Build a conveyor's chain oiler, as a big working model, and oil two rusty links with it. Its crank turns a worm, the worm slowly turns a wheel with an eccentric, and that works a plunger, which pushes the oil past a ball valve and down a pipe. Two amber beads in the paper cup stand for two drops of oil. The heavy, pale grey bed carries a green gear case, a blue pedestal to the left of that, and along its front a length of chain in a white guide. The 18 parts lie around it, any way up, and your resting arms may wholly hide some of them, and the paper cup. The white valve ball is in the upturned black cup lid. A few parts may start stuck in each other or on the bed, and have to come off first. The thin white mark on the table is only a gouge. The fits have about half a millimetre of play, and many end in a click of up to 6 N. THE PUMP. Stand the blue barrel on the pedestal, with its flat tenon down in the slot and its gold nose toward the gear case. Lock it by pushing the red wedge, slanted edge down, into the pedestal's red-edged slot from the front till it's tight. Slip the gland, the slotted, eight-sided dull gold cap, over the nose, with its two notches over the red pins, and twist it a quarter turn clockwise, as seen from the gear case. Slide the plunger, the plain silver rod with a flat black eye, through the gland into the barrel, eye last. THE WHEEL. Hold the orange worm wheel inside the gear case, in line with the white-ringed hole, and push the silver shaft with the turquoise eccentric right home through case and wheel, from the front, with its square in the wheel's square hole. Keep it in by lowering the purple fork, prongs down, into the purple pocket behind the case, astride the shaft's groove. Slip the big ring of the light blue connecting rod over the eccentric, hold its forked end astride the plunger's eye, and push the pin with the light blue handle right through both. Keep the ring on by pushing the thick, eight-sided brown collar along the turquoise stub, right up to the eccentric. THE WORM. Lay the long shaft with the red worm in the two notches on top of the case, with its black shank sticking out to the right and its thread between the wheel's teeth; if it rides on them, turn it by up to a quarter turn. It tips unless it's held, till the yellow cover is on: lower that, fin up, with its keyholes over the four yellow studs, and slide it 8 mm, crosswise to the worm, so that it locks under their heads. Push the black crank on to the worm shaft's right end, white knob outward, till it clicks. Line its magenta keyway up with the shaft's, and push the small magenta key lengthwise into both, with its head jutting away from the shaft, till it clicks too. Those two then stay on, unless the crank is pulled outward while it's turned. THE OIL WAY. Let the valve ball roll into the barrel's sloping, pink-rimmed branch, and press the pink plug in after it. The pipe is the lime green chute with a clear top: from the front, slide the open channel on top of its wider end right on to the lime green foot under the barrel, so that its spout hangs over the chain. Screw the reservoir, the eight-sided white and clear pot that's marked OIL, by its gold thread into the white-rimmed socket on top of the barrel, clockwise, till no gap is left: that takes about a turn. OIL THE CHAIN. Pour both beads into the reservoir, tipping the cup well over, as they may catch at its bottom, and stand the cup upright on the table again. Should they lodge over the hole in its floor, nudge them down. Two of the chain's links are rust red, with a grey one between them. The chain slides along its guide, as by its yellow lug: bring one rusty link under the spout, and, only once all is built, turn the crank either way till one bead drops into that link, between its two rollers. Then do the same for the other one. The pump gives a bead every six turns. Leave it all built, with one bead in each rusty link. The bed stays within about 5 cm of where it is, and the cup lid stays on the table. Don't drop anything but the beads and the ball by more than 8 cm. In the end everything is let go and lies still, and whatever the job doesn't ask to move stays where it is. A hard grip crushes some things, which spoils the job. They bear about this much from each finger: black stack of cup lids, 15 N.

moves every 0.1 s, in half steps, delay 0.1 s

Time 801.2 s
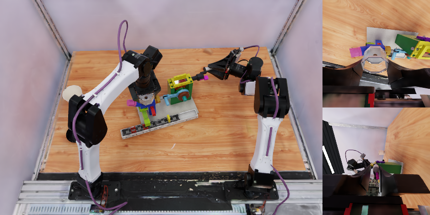C559 R548702423411496545499600506025 L478702382490595530593497538066

L497502501498502499460
L499502502498502499460
hold
hold
hold
hold
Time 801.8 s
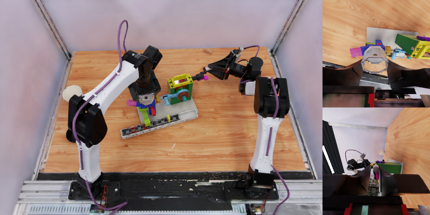C559 R548702423411496545499600506025 L478702382491595530593497537066

L503500499494508499490
L507500499489514499490
L506498501485520498490
L506498501480524498490
L504498500479526500490
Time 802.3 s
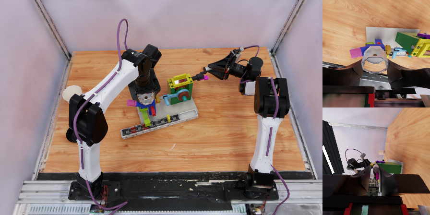C559 R548702423411496545499600506025 L478702383493596527595498532066

L505498498479526497490
L505502498484534500490
L505504496488544500490
L505506496493552501490
L505506496495556502490
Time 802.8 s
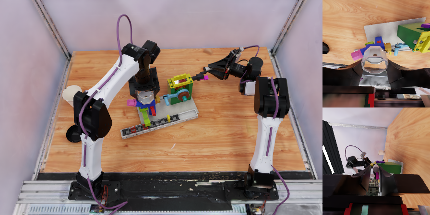C559 R548702423411496545499600506025 L478702383497598520599500514066

L506506497495558502490
L504506498495558502490
L504506498496558502490
L504506498497558501490
L506506497497558501490
